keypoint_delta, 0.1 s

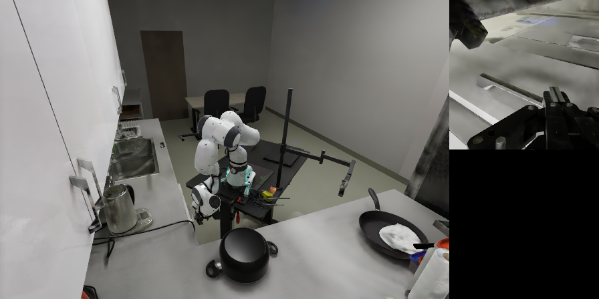R -187 1038 1085, -40 78 47, 19 58 -79, 0. Camera 967, 0 45 89, 100 0 0

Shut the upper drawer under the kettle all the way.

R486515492458481481453475487
